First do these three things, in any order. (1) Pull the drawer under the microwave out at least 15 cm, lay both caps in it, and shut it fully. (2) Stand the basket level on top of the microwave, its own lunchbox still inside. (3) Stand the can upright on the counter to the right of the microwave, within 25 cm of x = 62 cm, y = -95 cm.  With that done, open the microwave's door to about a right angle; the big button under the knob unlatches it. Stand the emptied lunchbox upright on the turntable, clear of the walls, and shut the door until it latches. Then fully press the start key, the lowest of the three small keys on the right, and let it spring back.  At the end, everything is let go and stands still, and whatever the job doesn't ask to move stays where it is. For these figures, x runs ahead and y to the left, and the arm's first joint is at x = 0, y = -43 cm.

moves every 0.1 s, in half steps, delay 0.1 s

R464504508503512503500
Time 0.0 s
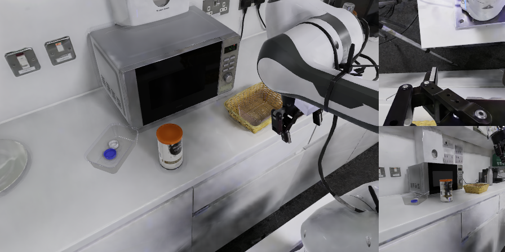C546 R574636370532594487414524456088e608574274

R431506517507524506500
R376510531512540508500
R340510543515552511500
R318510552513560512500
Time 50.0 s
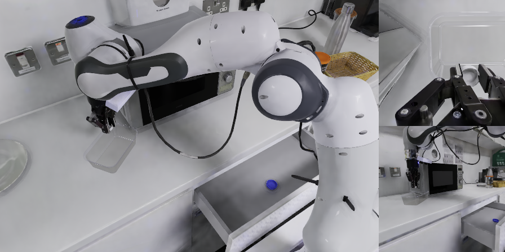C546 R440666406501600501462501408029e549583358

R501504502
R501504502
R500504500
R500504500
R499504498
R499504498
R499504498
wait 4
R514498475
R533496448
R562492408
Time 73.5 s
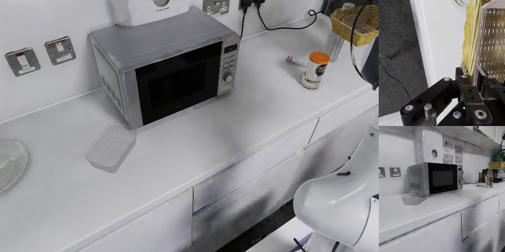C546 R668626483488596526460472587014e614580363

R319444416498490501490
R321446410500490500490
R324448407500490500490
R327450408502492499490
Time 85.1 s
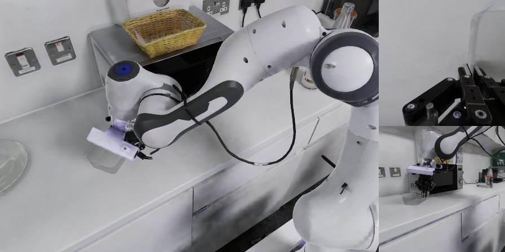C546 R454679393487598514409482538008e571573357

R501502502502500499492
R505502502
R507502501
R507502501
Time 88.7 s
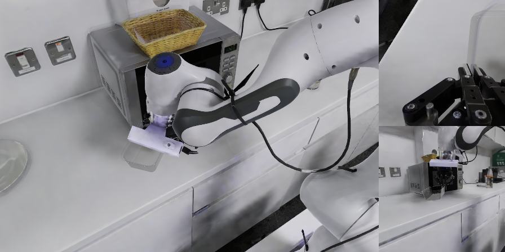C546 R487672392494598517406489532008e596565343

R647474553493482520492
R641476561494480517492
R637478566498480516492
R632482570500480515492
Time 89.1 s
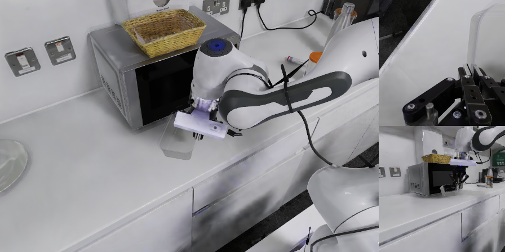C546 R509671401492599513405488528008e620572346

R631488574499482513492
R631492579501482513492
R633494582501482513492
R632492587503482512492
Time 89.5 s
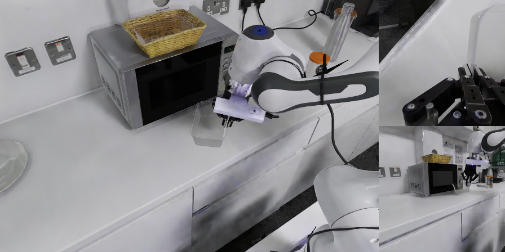C546 R536669415489599510403487519008e639582340

R633492593503482512492
R632492598504482509492
R633494599504482509492
R634494601503484507492
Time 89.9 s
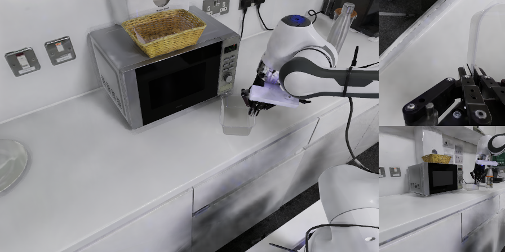C546 R556669426487599509402485513008e648589335

R634496603505484507492
R636498607504484505492
R631502615504484505492
R624506625504484505492
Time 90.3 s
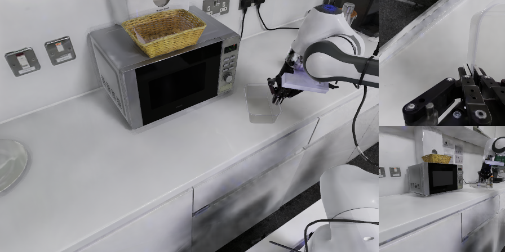C546 R581668441484598508401484504008e653595334

R586514649503486503492
R549524670503488501492
R494532682500492500492
R457538686500494500492
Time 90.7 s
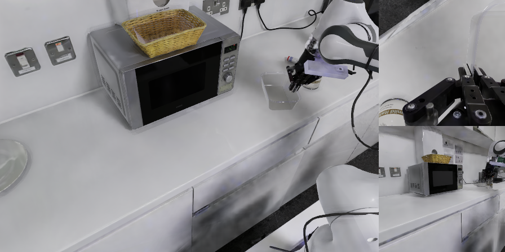C546 R597668457482598508402482498008e654599339

R446550655
R454562622
R477570576
R493570546
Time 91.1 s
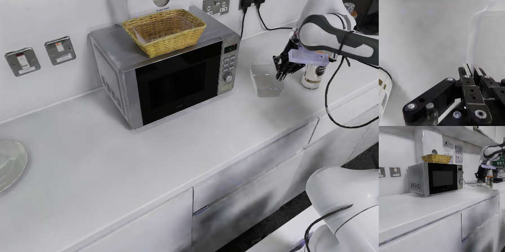C546 R590671479481598508402482496008e645603360

R500558526
R499544520
R494534517502500499536
R492530518502500499536
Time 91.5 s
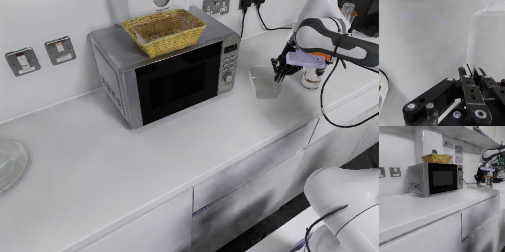C546 R590676482481598507402481496009e644606365

R492530516501500497534
R492530516501500497525
R491528515502500499516
R490520513502500499507
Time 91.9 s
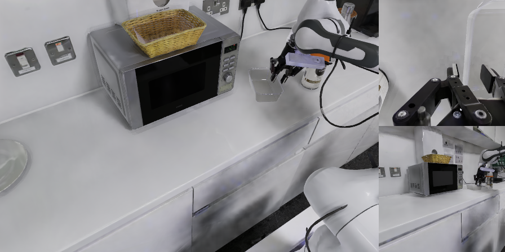C546 R591677483482598507402482496037e644607365

R495510509
R500502504
hold
R502496499
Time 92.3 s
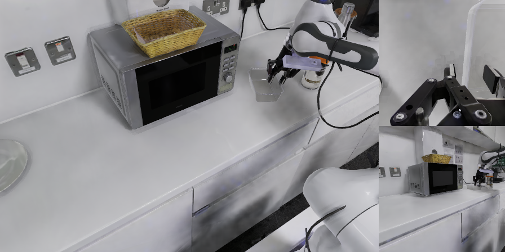C546 R589680484482598507402482495044e643609367

R501498497
R500498496
R500498496
R500498496
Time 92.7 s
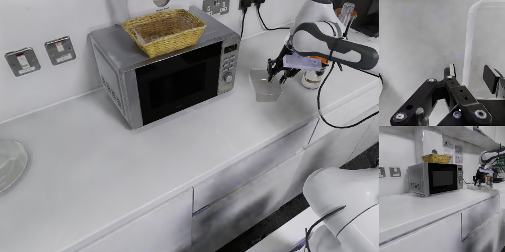C546 R589680485482598508402482495044e643609367

R500498496
R500498496
R500498496
R500498496
R500498496
R500498496
R501498497
R501498497
R503498497
R504498498
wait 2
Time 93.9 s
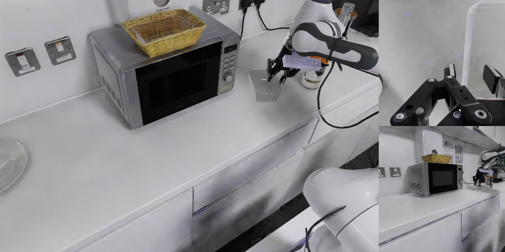C546 R589680484482598508402483496044e643608367

hold
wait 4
R503472497
R509444494
R497422482510494503495
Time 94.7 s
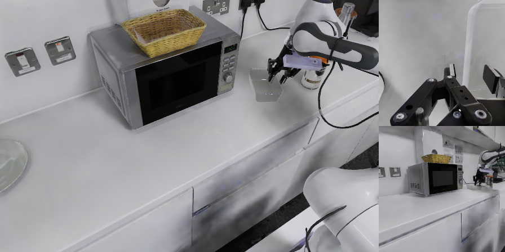C546 R590680484482598508402483496044e643608366

R484410466516486502495
R449438443530472505487
R420468431545460505490
R401496421554452506483
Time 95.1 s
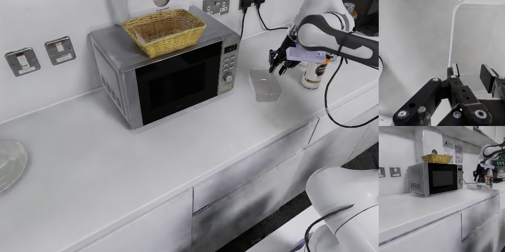C546 R587667483480597516402481490036e646604361

R392508414559448506490
R387506414562446509483
R383496418564446513491
R382496431562448514485
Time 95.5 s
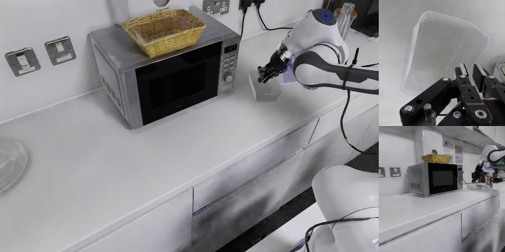C546 R569668470472588539409489460013e653603347

R382502444560450515492
R402518477544464512492
R421532506529478512500
R439534536515488509500
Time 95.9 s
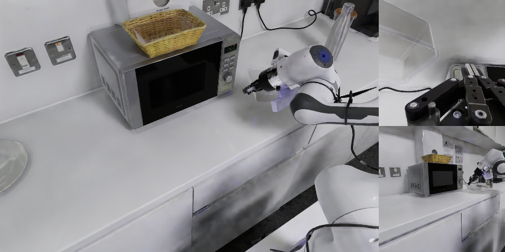C546 R553672460458574553421500438001e657607344

R446534554509494507500
R455518566507498506500
R463506569505502507500
R472496570505502507500
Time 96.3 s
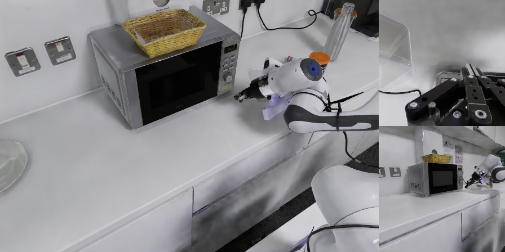C546 R546679461455572553424501435000e656611351

R478492567504502505500
R479492565504502505500
R478492563504502505500
R475494562504502505500
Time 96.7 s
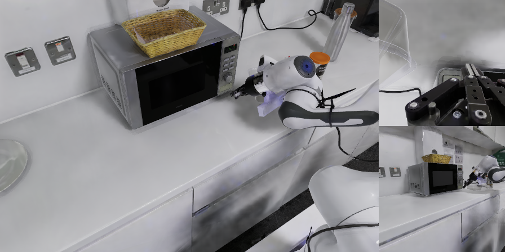C546 R543679466455571554424501435000e653612356

R475496562
R481496553
R486496545
R492496538
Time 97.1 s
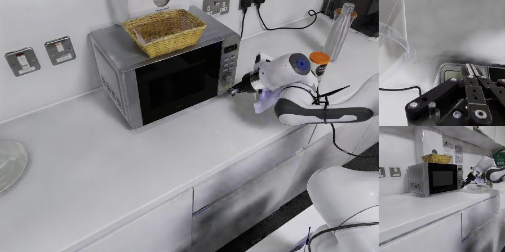C546 R541679470454571554425501434000e651613359

R495496535
R494498528
R496498521
R494498517
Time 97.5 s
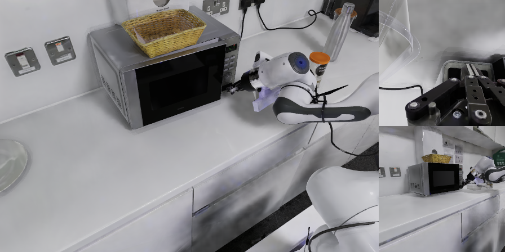C546 R540679472454570554424500435000e651614361

R494498517
R494498517
R494498517
R494498517
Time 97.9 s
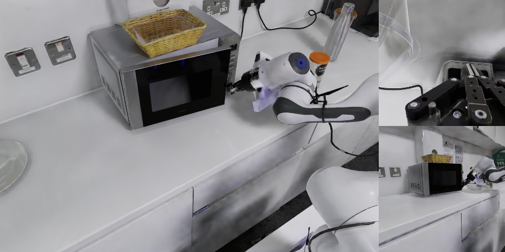C546 R540679472454570554424500435000e651615361

R494498517
R494498517
R494498517
R494498517
R494498517
R515494494
R536490471
R557472444500504500500
R577454417497504499500
R564404422491512493500
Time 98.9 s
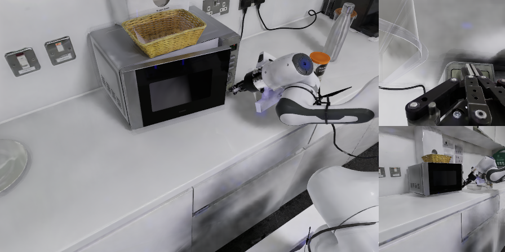C546 R544677470454569555423499436000e653614357

R544366437484518487500
R521342455478524477500
R504338466475526471500
R496340474473528470500
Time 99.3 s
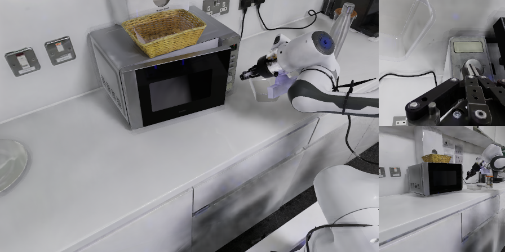C546 R550655465458572555417494444000e656606345

R500342485474530472500
R498346494474532474500
R489348500477530475500
R455382505481524480500
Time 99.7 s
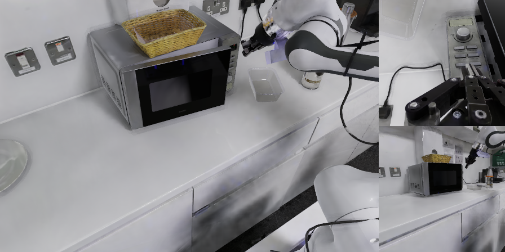C546 R549630462471582550410495456000e647592343

R426414508486518482500
R407454510490512485500
R401476510492508486500
R416506512493506488500
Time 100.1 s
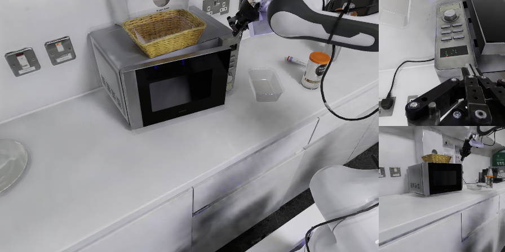C546 R537616464478585547407497463000e635582348

R432524513494506490500
R463538511494506491500
R483544507497504493500
R500544504498504494500
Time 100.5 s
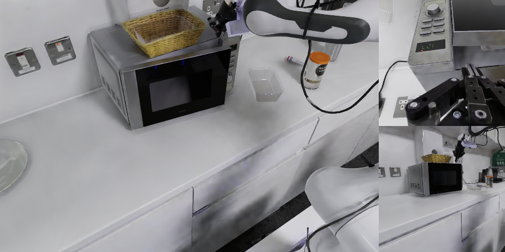C546 R526619465481587546407499464000e625579353

R504544500
R505546496
R501548493
R507536475500500494500
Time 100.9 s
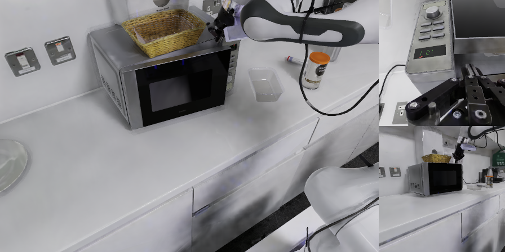C546 R526623466481587545406498465000e625578354

R514526455500496494500
R522516433500494494500
R531512412500492496500
R535510384498490496500
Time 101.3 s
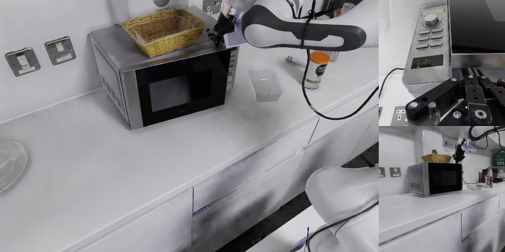C546 R526626462482588545407499463000e627578351

R538514359497488497500
R533516336494486496500
R527516321494484496500
R513516314494482496500
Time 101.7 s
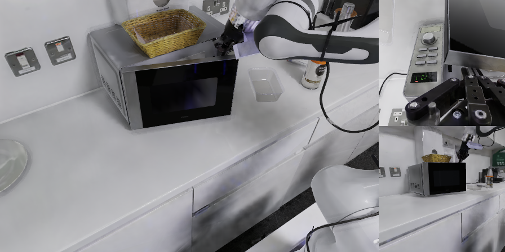C546 R529625446480588544409500459000e635580343

R503518309494482496500
R490520310492482497500
R482520311492482497500
R470520318492484497514
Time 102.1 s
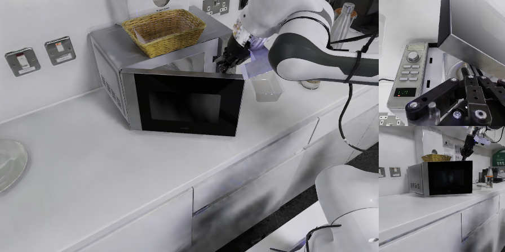C546 R527625422477588541413500451000e645585335

R461520324493484494511
R448522335493484492520
R437522344493484492511
R433522365493486492517
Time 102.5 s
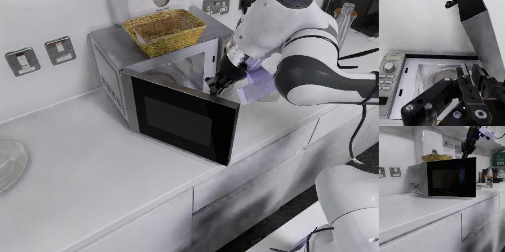C546 R518625398473589538418499443018e648588334

R433522383492486490509
R438520406494488490511e455468538
R439520419495490489500e448462536
R441516433495492489500
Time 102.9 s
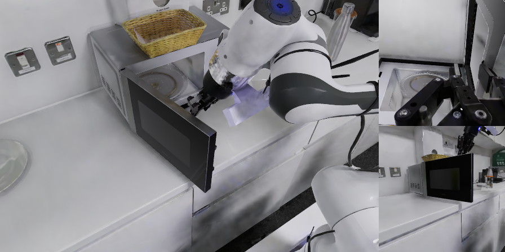C546 R507625382470589534422498437033e644586339

R442512442497494488500
R461510462497496488500
R478510479498500490500e462470502
R491508489499502492500
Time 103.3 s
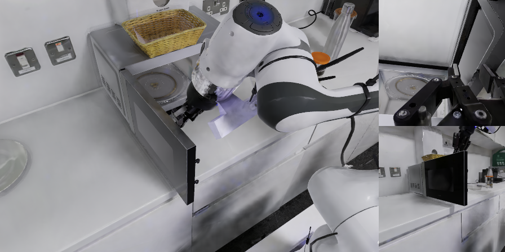C546 R499626374470590532425498434034e638583344

R500508494497502493500
R504508494497500493500
R505510496497500493500
R505510496499500492500
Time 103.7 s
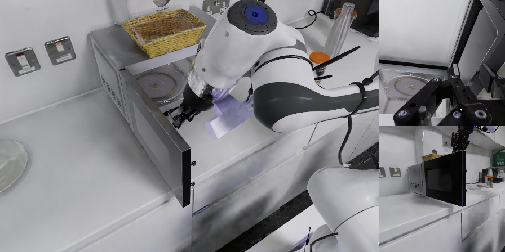C546 R498626374470590531425498434034e637582344

R504508498500500494500
R504504498
hold
hold
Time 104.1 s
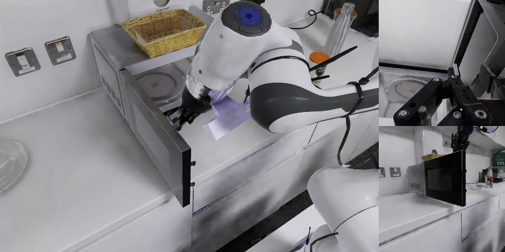C546 R498628373473591531424500435034e636581344

R502496499
R502498499
hold
hold
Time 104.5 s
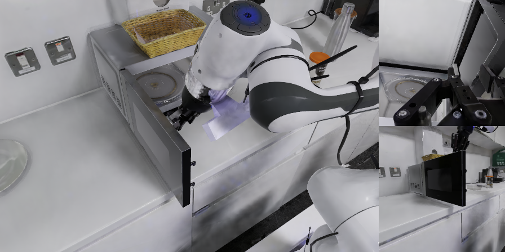C546 R498627373473591531425500434034e635580344

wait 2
R504500509e504502498
R506498536502506504500e508506499
R512494577504514509500e514510498
R521492627509522516500e522518500
R531492673513530523500e529526503
R548496703516536530500e538536504
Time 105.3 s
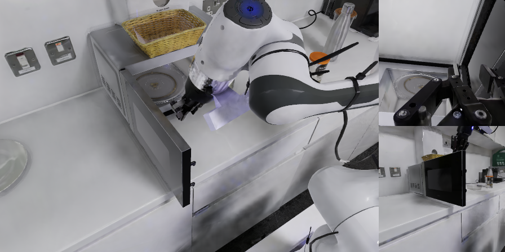C546 R501626384473590535421500439034e637581343

R570502722518540534500e547544505
R596510733519542536500e555552502
R621520734521542535500e559558498
R645534726522542534500e562564494
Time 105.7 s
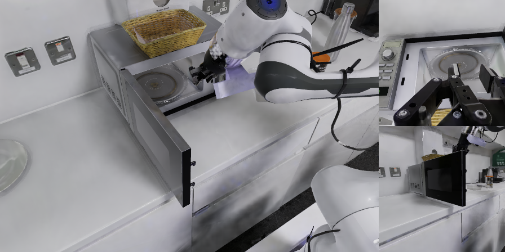C546 R514626420472582550410496457034e642586342

R664548708524540531500e563568490
R676564684524538527500e562570483
R682578657523534525500e560572478
R678590626522530521500e557572475
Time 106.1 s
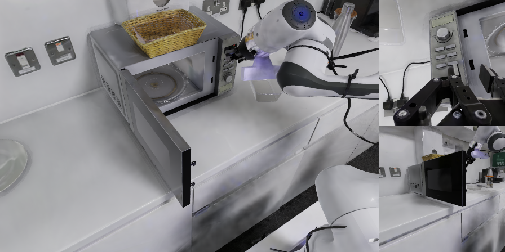C546 R543633454478571566403490478034e651594338

R671600597521524520500e553570472
R654604567518518517500e548568470
R633604541515514516500e542564470
R608598521512510514500e536558472
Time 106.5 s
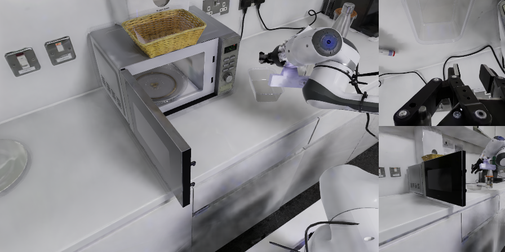C546 R572645471485564576401488491034e657602334

R578588507510506513500e530552477
R547572498507502512500e522542485
R514552492506498510500e514532492
R485532491504496509500e509522501
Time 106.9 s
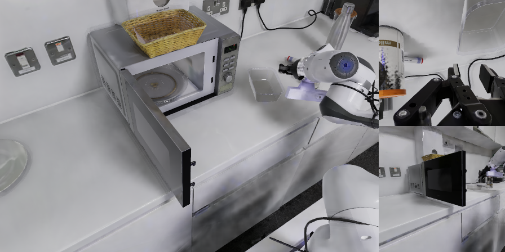C546 R594659475491560580401486499034e662608328

R468518491504494509500
R462512492502494510500
R461512490502494510500
R461512490502494510500
R461512490502494510500
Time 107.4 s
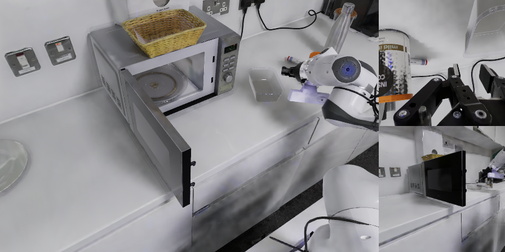C546 R596661475491559580401486499034e663610328

R466514490501494508500
R473512492500494506500
R483508496
R493502499
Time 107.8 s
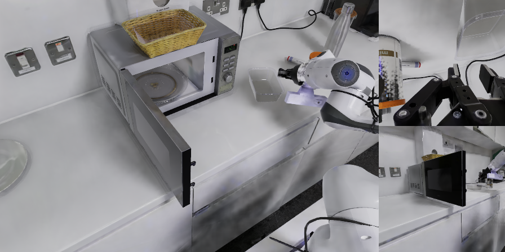C546 R592662473487558580402482497034e663611328

hold
hold
hold
hold
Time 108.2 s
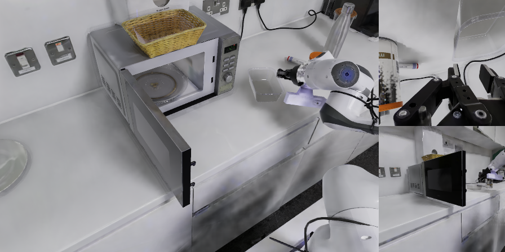C546 R591662473486558580402481496034e663612328

hold
R505516513501498497500
R508532525501496497500
R505558535
R501574540
R495578541
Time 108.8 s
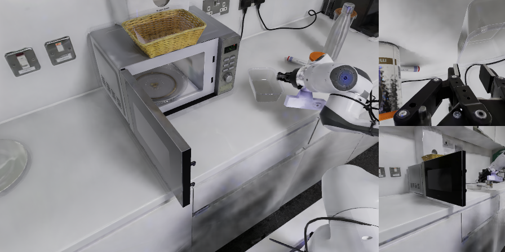C546 R592668475486558580402483495034e664614331

R490574539
R492548529500500504466
R496524521500500504466
R502504514501500502469
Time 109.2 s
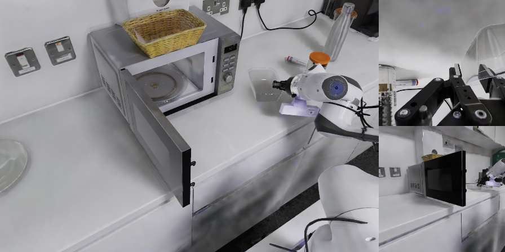C546 R591679479485559580402483494026e665620336

R505496511502500499478
R506496509502500499488
R506498509500500500492
R503498507500500500492
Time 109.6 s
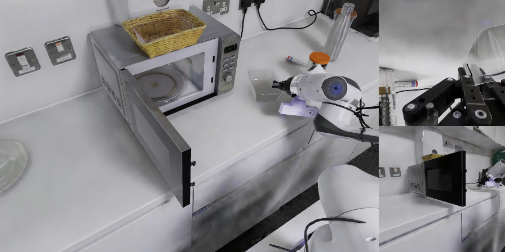C546 R591679479484558580402482494008e665622337

R502500506500500500492
hold
hold
hold
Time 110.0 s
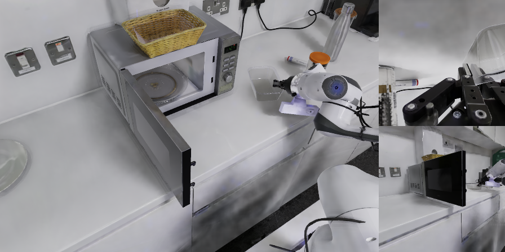C546 R591678480484558580402482494008e665622338

hold
R503482492
R507460484
R511442480
R517428474
R518446471
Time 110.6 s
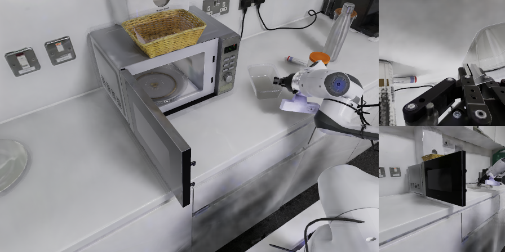C546 R591674481483557580402480493007e665621337

R514468471498502494493
R510488472498502494493
R505494476496502495493
R504494479
